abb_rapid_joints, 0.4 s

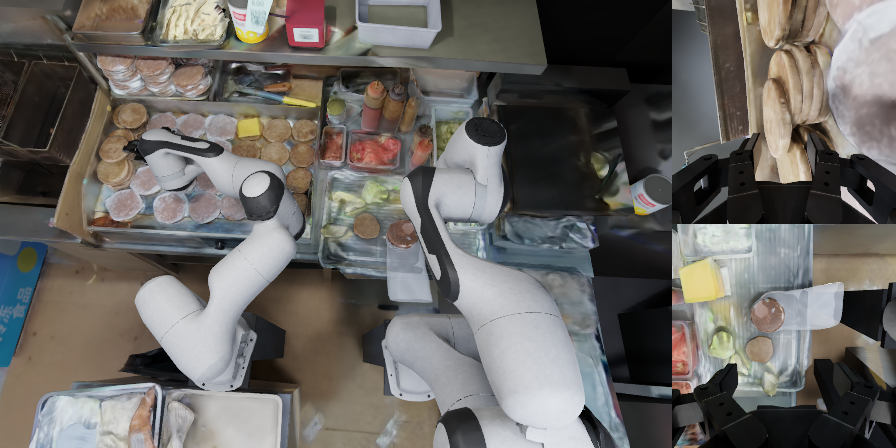R joints 1 -42 0 -154 1 112 46, 326 -272 458, 0 1 -100, -100 0 0, 85. L joints 136 -86 -111 -121 20 180 -72, 559 654 221, 20 92 -34, -8 -33 -94, 42. Camera -40 -33 1313, 33 0 -94, 5 -100 2
T_ROB_R: MoveAbsJ [1.0,-41.6,-0.1,-153.9,0.7,112.5,45.8], vmax, fine, tool0;
T_ROB_R: g_MoveTo 85.0;
T_ROB_L: MoveAbsJ [136.3,-85.7,-110.6,-121.5,20.0,180.2,-71.9], vmax, fine, tool0;
T_ROB_L: g_MoveTo 41.8;

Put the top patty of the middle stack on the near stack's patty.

T_ROB_L: MoveAbsJ [140.0,-85.7,-110.4,-118.6,20.1,180.6,-70.8], vmax, fine, tool0;
T_ROB_L: g_MoveTo 41.6;
